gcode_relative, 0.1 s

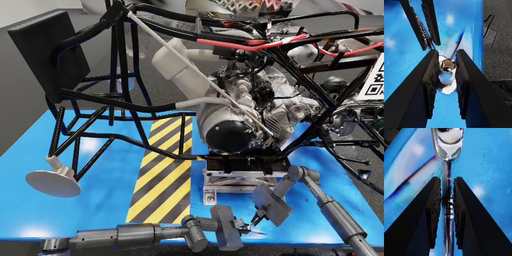R 394 -279 19, -24 35 -91, 83 56 0, 10. L 359 -225 39, 13 -80 -59, -99 -15 0, 14. Base. Camera 83 0 863, 74 -1 -68, -1 -100 0

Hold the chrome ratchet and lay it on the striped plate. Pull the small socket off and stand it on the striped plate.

T1 G91 G1 X0.3 Y0.6 Z0.7 A0.0 B0.0 C0.0 S0.0
T2 G91 G1 X0.5 Y2.6 Z2.8 A0.5 B-0.1 C-0.1 S0.0
